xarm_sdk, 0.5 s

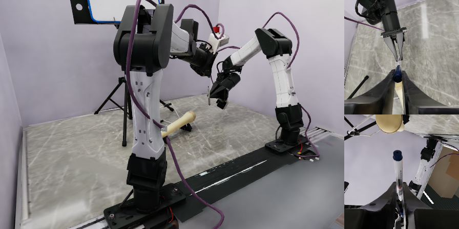R 317 -176 147, -7 86 -50, -92 -24 -30, 9. L 253 -98 278, 17 -93 -32, -91 -3 -41, 12. Camera -389 486 431, 78 -50 -37, -54 -84 1
right.set_servo_cartesian([317.0, -176.1, 146.9, -149.5, 54.3, -49.7])
right.set_gripper_position(87)
left.set_servo_cartesian([253.0, -97.7, 277.5, -128.2, -58.7, -135.6])
left.set_gripper_position(121)

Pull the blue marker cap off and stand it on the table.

right.set_servo_cartesian([317.3, -182.5, 146.6, -150.7, 51.7, -49.2])
right.set_gripper_position(0)
left.set_servo_cartesian([249.9, -91.5, 274.3, -129.9, -58.5, -133.7])
left.set_gripper_position(0)
